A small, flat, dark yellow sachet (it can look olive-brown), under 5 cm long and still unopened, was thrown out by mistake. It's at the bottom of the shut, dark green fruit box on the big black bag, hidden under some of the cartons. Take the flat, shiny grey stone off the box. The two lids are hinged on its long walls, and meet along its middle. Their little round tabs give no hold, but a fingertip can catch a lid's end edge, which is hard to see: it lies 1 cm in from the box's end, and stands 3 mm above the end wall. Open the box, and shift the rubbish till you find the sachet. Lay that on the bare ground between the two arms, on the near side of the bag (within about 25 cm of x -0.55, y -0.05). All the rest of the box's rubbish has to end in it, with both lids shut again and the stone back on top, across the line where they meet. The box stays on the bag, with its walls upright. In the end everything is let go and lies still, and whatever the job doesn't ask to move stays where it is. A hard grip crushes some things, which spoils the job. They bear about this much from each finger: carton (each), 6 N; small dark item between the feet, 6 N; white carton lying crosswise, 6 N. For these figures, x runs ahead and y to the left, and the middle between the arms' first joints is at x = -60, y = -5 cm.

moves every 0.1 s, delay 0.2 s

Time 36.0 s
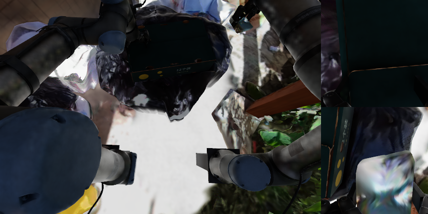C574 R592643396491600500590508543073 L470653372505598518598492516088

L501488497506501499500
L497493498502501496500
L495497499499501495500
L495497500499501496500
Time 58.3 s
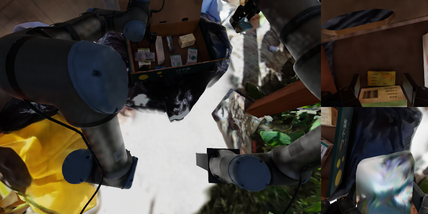C574 R592643396491600500590508543073 L474678393491599505600509501063

L500504500
L500505500
L500505500
L499505500
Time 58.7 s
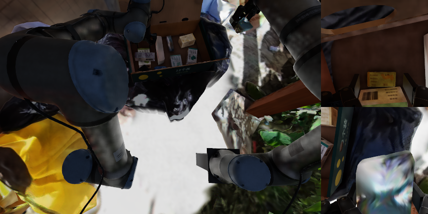C574 R592643396491600500590508543073 L474679393491599505600509501063

L499504500
L499504501
L500505501
L500505501
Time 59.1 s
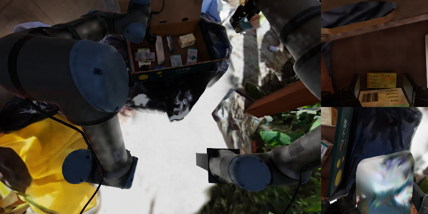C574 R592643396491600500590508543073 L474680393491599505600509501063

L500504500
L500503500
L500503500
L500502500
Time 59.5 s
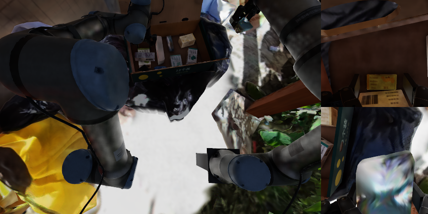C574 R592643396491600500590508543073 L474681393491599505600509501063

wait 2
L500502500
L499503500
L499503500
L499503500
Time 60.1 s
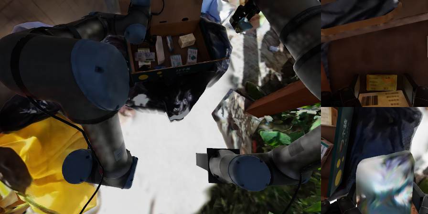C574 R592643396491600500590508543073 L474682393491599505600509501063

L500503500
L500503500
L500503500
L499503500
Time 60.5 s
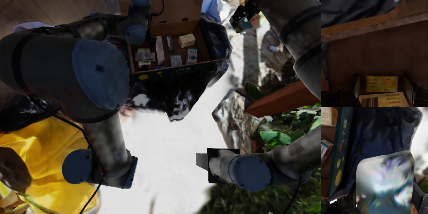C574 R592643396491600500590508543073 L474683394491599505600509500063

L499503500
L499503500
L500500500
hold
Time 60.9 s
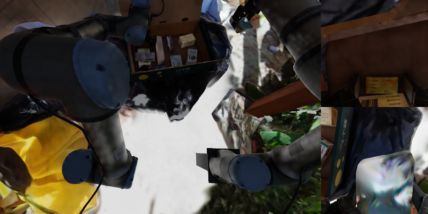C574 R592643396491600500590508543073 L474683394491599505600509500063

hold
hold
hold
L500499500
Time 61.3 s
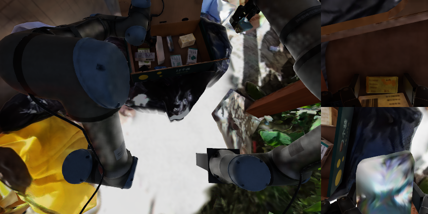C574 R592643396491600500590508543073 L474683393491599505600509500063

L500498500
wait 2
L501499501501500500460
L501499501500500500460
L501499500500500500460
L499501499499500500460
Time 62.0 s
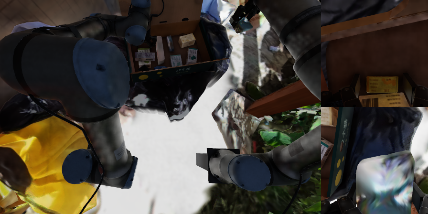C574 R592643396491600500590508543073 L474683394491599506600509501047

L499502499500500500460
L499501499500500500460
L499501499500500500460
hold
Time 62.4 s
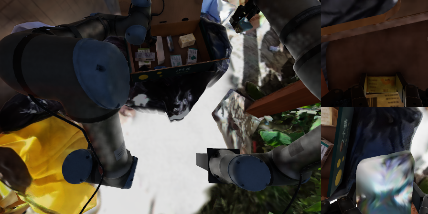C574 R592643396491600500590508543073 L474683394491599506600509501043

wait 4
L501478500
L503455501
L505443502
L506449500
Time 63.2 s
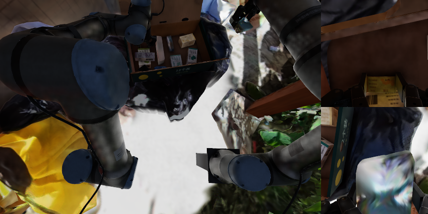C574 R592643396491600500590508543073 L474676394491599505600509501043

L507461496
L508468493
L510477487499501500490
L512479484
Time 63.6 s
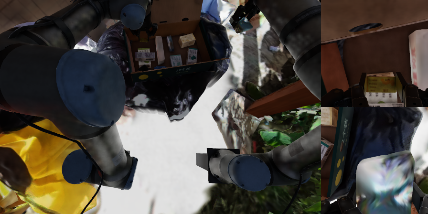C574 R592643396491600500590508543073 L477660393491599505600509501043

L512484484
L511488486499501500490
L509492487
L508492487
